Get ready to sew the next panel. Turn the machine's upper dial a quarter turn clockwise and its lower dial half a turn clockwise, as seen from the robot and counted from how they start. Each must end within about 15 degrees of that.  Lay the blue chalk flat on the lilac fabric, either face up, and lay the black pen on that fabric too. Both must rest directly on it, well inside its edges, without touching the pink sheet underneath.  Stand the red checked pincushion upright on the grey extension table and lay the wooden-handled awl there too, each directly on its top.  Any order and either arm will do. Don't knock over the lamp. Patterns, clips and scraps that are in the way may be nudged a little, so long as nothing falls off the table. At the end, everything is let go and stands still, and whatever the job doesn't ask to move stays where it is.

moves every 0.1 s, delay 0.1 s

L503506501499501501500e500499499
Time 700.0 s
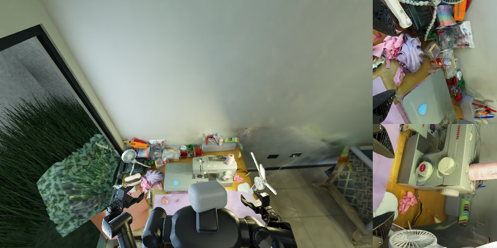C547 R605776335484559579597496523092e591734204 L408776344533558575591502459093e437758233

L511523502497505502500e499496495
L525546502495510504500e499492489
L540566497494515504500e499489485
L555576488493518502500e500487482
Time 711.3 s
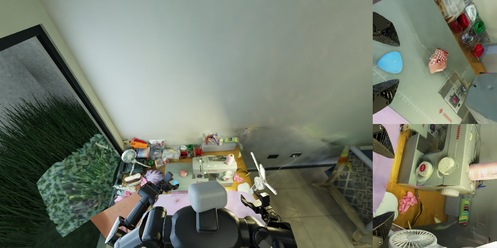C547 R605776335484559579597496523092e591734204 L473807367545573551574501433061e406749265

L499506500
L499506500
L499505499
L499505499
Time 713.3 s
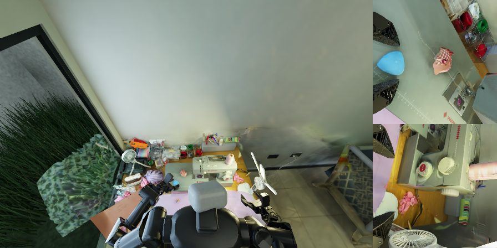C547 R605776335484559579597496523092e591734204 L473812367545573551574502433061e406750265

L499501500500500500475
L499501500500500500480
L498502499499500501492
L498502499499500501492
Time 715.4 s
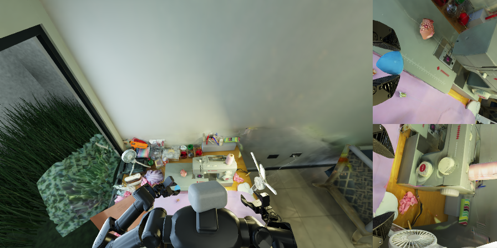C547 R605776335484559579597496523092e591734204 L480787348556573538554502416044e397737261

hold
L502505499e500499497
L504518499500499499490e500499495
L506538497e501499491
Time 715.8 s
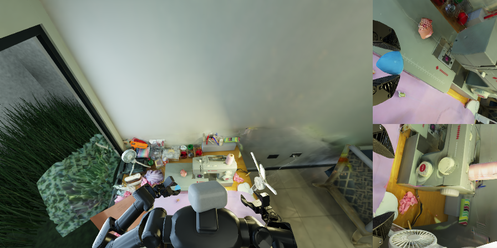C547 R605776335484559579597496523092e591734204 L480788348557573538554502416044e397737260

L508557486499497500490e502499489
L511569471498498500490e502497486
L514574453496500501490e502497485
L515571441496501501490e502496486
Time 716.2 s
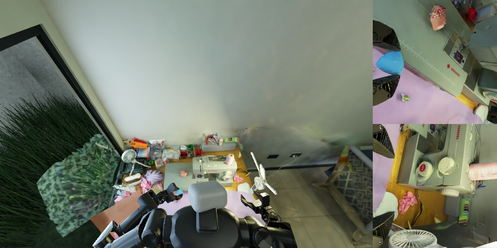C547 R605776335484559579597496523092e591734204 L484808343556572542557504418044e397736256

L516560435496502500490e501495487
L512546439496503501490e501496489
L508528457497502501490e501497493
L504512480e500499497
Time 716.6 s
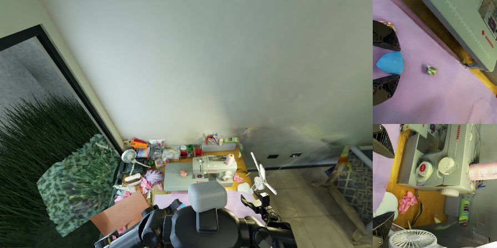C547 R605776335484559579597496523092e591734204 L489829322556573538555502416044e398735251

L500504495
hold
L498501500
hold
hold
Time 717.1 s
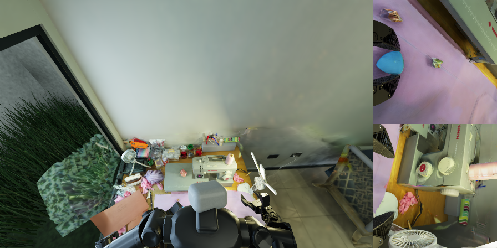C547 R605776335484559579597496523092e591734204 L490830319556574537554501416044e398735251

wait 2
L500503501
L500506501
L501505500
L502504499
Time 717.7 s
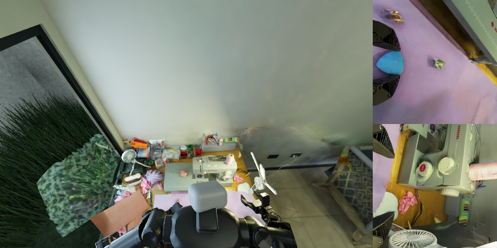C547 R605776335484559579597496523092e591734204 L489832319556574538555502416044e398735251

L501502499499500499515
L500502499499500500515
L500501499499500500512
L501501499500500500505
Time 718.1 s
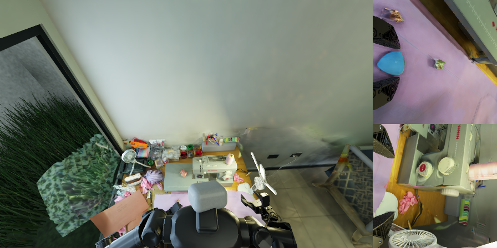C547 R605776335484559579597496523092e591734204 L489833319556574538555501416054e398736251

L501500499
hold
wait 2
L501492499
L501484499
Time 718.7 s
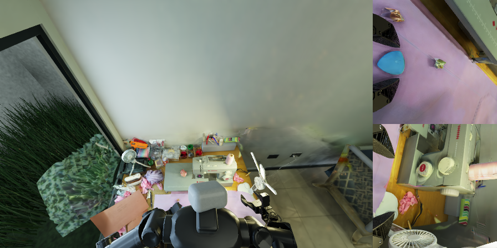C547 R605776335484559579597496523092e591734204 L489832319556574537555501416057e398735250

L486470505501492499485
L471462509501484499485
L478476505501490500488
L493492501501498501495
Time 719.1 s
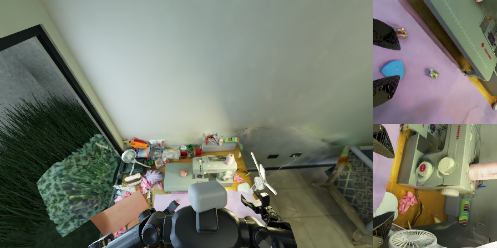C547 R605776335484559579597496523092e591734204 L483822321551573545565501424045e395727248

hold
hold
L501498502
L500498502
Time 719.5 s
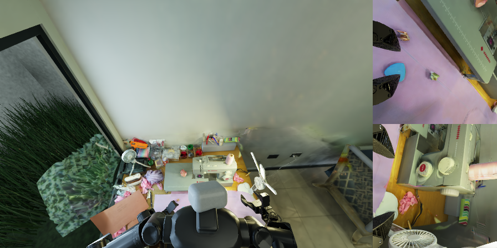C547 R605776335484559579597496523092e591734204 L482821320550573545566501425043e394725247

hold
hold
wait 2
L492501509500494499500e503502495
L468503533502477497500e510506483
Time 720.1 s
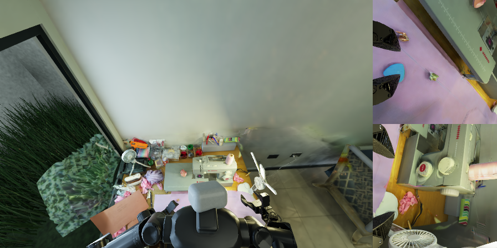C547 R605776335484559579597496523092e591734204 L482821321550573546567502425043e395726246

L427508554503456496500e520510468
L383513553503441497500e528511459
L355516531502437500500e532509457
L359517500500443502500e530506464
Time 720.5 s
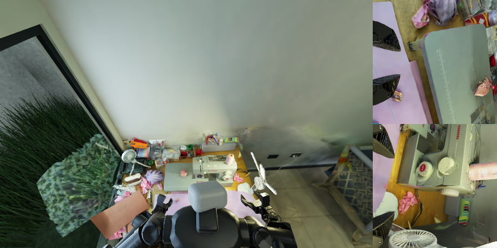C547 R605776335484559579597496523092e591734204 L449823340515569571598499481043e402729236

L400512485499461502500e522503476
L456506488499484501500e510501489
L489501497500496500500
hold
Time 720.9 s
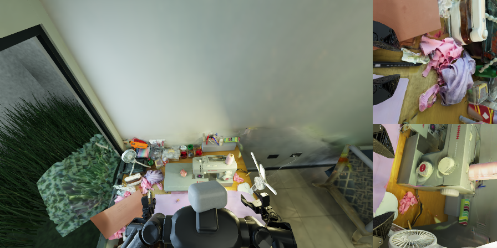C547 R605776335484559579597496523092e591734204 L417827338481569570597501525043e409730227

hold
hold
hold
L502503500500500500483
L504505501500500500483
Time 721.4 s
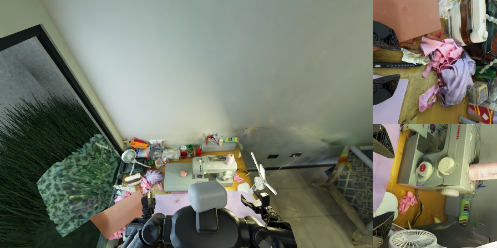C547 R605776335484559579597496523092e591734204 L417827338481569570597501526041e409730227

L504509501500500500486
L501512500500500500495
L501511499
L501508500
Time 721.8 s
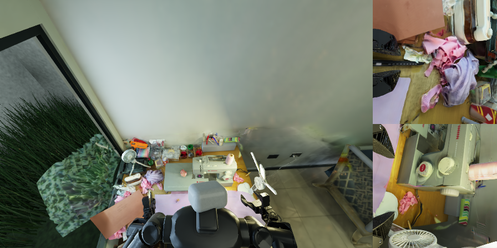C547 R605776335484559579597496523092e591734204 L418830339481569570597501526026e410733227

L501505501
L500503500
L500501500500500500474
L501501500500500500474
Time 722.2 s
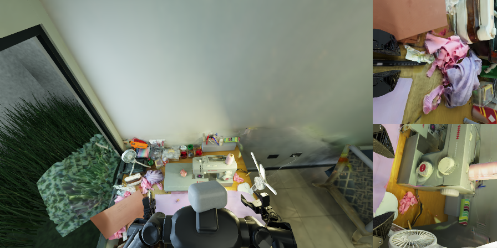C547 R605776335484559579597496523092e591734204 L418832339481569570597501526022e411734228

L501501500500500500482
L500501499500501500491
L500501499500501500491
L500501499499500500491
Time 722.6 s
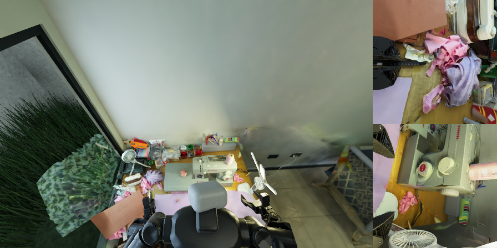C547 R605776335484559579597496523092e591734204 L418832339481569570597500526010e411734228

L500489499
L500476499
L510467495501509500491
L519466489501517500491
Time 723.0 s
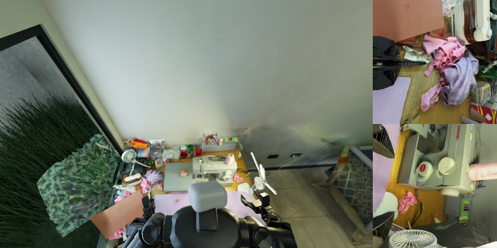C547 R605776335484559579597496523092e591734204 L419827338483569570597500524010e409729227

L523468483500520501491
L523467483501521501491
L514480490500512500491
L503493496500503500491
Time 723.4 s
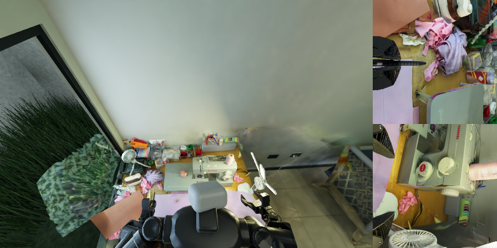C547 R605776335484559579597496523092e591734204 L427815332501569572600501499010e404714224

L501497501
L501498501
hold
hold
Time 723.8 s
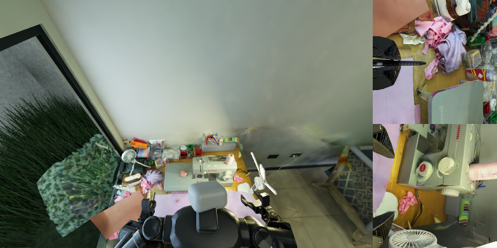C547 R605776335484559579597496523092e591734204 L427814331501569572600501497010e403712224

hold
L504504497500502500491e500501501
L516516488500506501491e500506501
L531531476499511501491e501511502
L545538466499515499491e502514503
L548534463499515498491e502513503
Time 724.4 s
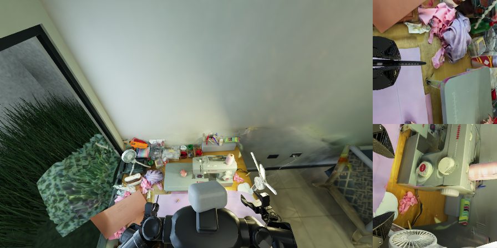C547 R605776335484559579597496523092e591734204 L436821326509568573599502486010e404714225

L536524470498511499491e501509502
L517511486499505499491e500504501
L504502498
hold
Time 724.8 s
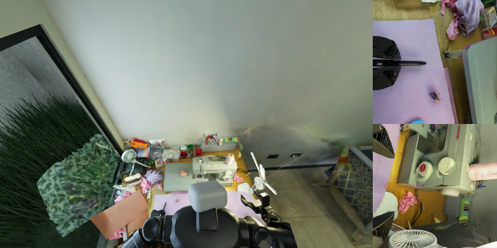C547 R605776335484559579597496523092e591734204 L447828317519569570596501474010e404717225

hold
hold
L500503500
L500506500
L500506500
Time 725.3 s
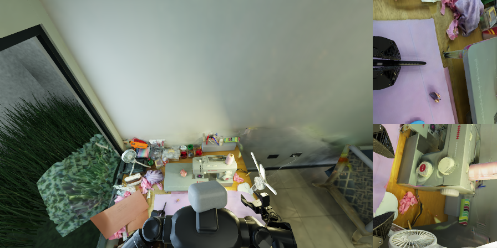C547 R605776335484559579597496523092e591734204 L447829317519569570596501474010e404717225

L500504500
L501502500500500500515
L500501500500500500515
L500501500500500500513
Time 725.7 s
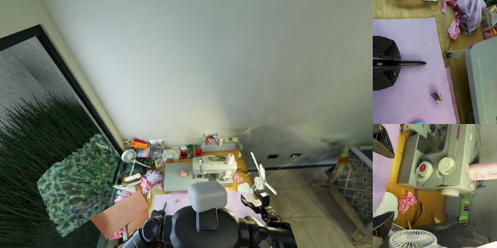C547 R605776335484559579597496523092e591734204 L447830317519569570596501473014e404719225

L500501500500500500506
hold
hold
hold
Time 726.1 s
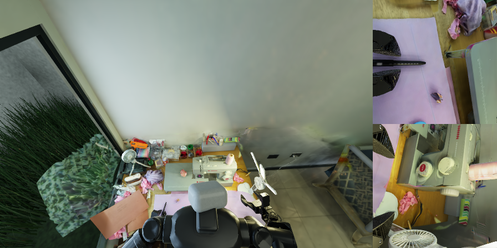C547 R605776335484559579597496523092e591734204 L447831317519569570596501473024e404718225

hold
L500492500
L500484500
L486472501500499500527
L471464501500500500527
L464460502500500501521
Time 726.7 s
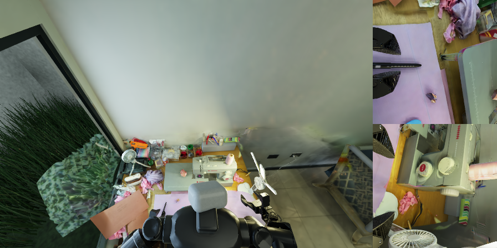C547 R605776335484559579597496523092e591734204 L444823317519569570597500474036e403711225

L463461502500500502508
L478476501
L491491500
hold
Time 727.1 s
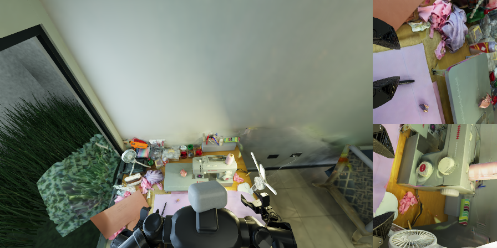C547 R605776335484559579597496523092e591734204 L433811317518569570597501474050e402697224

hold
hold
hold
R495511509501504501460
R490522518502508502460
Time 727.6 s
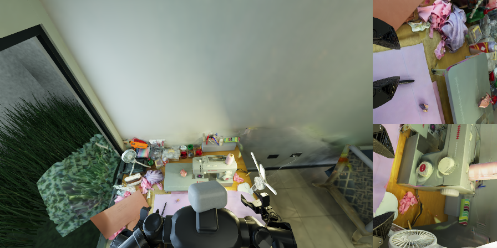C547 R605777336485559579598496521091e591735204 L433811317518569570597501474050e402697224

R487519515502505503460e508503504
R488518517502506503464e514503507
R492524520500509501479
R490518517500506502488
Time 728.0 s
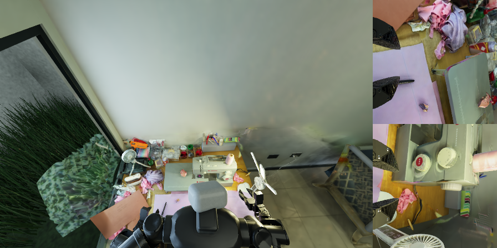C547 R603785342494557582599497510044e593738207 L433811317518569570597501474050e402697224

R493514522502505501495e511514515
R500519526502509499500e513518520
R497517521501506500500
R500515522501506500500
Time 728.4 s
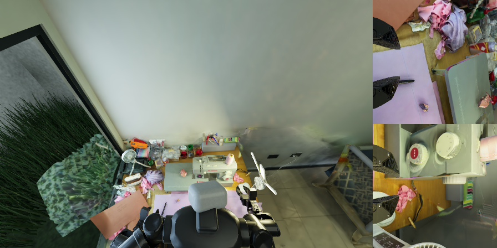C547 R602792351503555583600497499036e596745214 L433811317518569570597501474050e402697224

R509518526501509499500
R505514521501507500500e507514520
R508513519501507500500e510511519
R515517521501508498500
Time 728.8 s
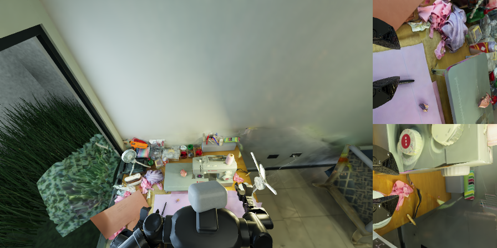C547 R605798359513554583599496488036e596753222 L433811317518569570597501474050e402697224

R511515518501507499500
R513514517501508499500
R520516519501510499500e500514523
R515513516500508500500e506509520
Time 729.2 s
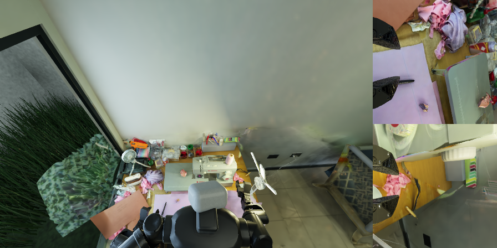C547 R612804366524553581597494476036e595758229 L433811317518569570597501474050e402697224

R516513516500509500500
R521515519501512500500
R515513515501509500500
R514511516501509501500e502508521
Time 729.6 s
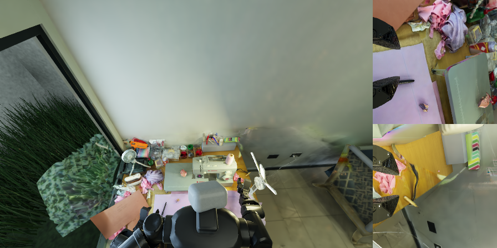C547 R619810372536553577592493462036e594763238 L433811317518569570597501474050e402697224

R520514518501513502500e502509527
R520515521501514503500
R515513520501514504500
R513511519501514505500e494509532
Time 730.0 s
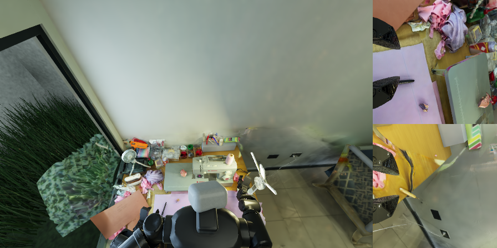C547 R627816378548553570584496446036e592767248 L433811317518569570597501474050e402697224

R512510518502515505500e500506532
R512510517501514506500
R508511515501512507500
R505505509501507505500
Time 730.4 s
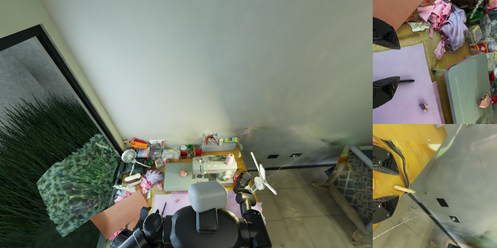C547 R632820385557556560571503430036e590770260 L433811317518569570597501474050e402697224

R506505506501507505500e510498512
R508507505501508506500e514497513
R507507507501507505500
R502504504500503502500
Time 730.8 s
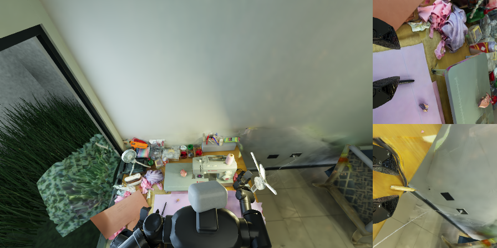C547 R635823387559560555563510423036e591770266 L433811317518569570597501474050e402697224

R502503503501503503500e510498505
R503504502501504503500e513497505
R504504503501503502500
R502504503501502503500
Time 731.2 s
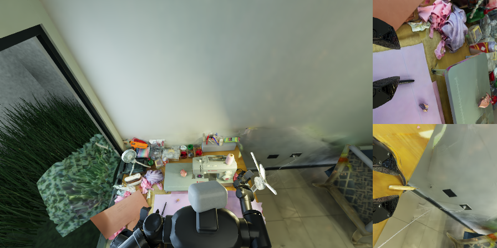C547 R636825388559561552558513420036e594769268 L433811317518569570597501474050e402697224

R503504502501503504500
R504504502501504504500e508497506
R502503502501503502500e511497505
R501501501
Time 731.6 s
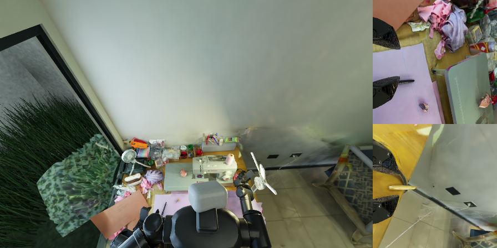C547 R637826389558563551553517417036e594769270 L433811317518569570597501474050e402697224

hold
hold
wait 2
R502501501500500501490
R503503502500501501490
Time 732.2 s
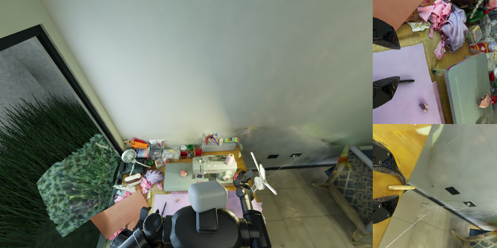C547 R637827389558564551553517417035e596769271 L433811317518569570597501474050e402697224

R505503502500501501492
R504503503e508497504
R504503502501501501500e509497503
R504504502
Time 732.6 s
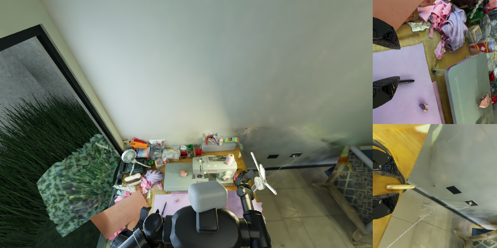C547 R639828389558564550552518417027e597768272 L433811317518569570597501474050e402697224

R502505502500500501500
R503504503500501502500
R504502503
R502503502
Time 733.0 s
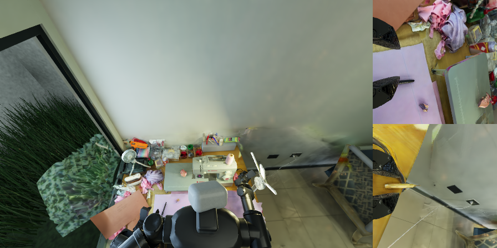C547 R640830390558565550551519416027e599768273 L433811317518569570597501474050e402697224

R500505501e505498502
R499506501e506498502
R499505501
R499505501
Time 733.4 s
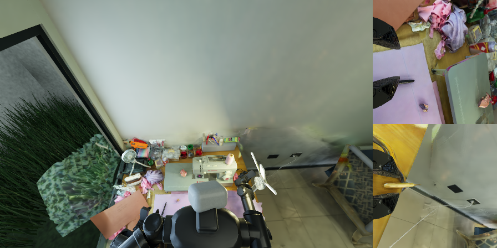C547 R641831390558565550550520416027e600767274 L433811317518569570597501474050e402697224

R499505501
R499506501
R498506501
R500500500
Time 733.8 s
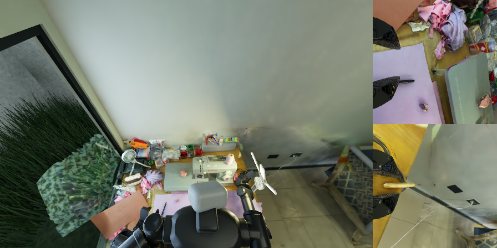C547 R641832391558564550550520416027e600767275 L433811317518569570597501474050e402697224

R500500500500500500500
hold
hold
R499501500500500500473
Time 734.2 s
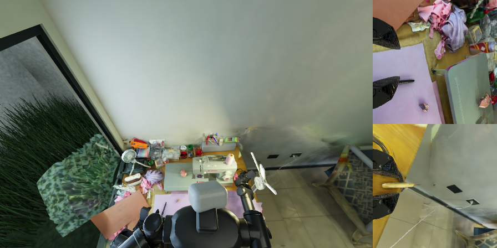C547 R641832391558564550550520416027e600767275 L433811317518569570597501474050e402697224

R499501500500500500473
R499501500500500500481
R499500500500500500494
R500500500500500500494
